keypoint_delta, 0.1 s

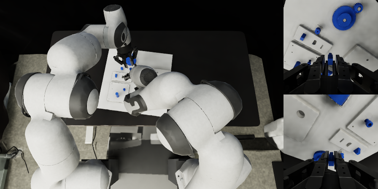R -51 1017 450, -23 87 45, -89 0 -46, 11. L -72 994 491, 15 94 -30, 89 0 46, 24. Camera 1108, 0 95 31, 100 0 0

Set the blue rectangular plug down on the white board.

R500500500490500495510500505 L500509497506499503498499498
